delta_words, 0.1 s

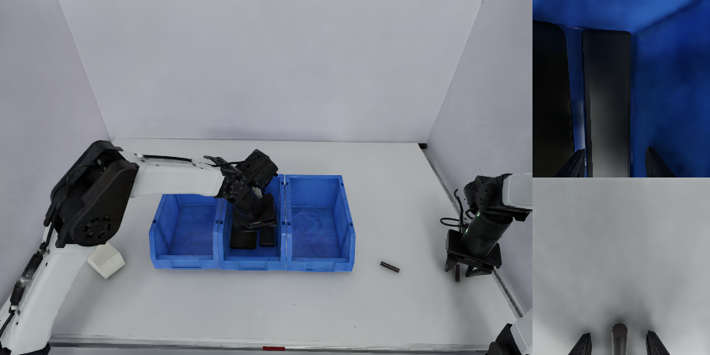R 452 662 434, 0 100 -1, 92 0 -40, 41. L 0 638 552, 34 90 27, 94 -35 -2, 48. Camera 675, 0 66 76, 100 0 0

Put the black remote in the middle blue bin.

R close 1 L right 1 down 1 away 1 tipright 1 open 5
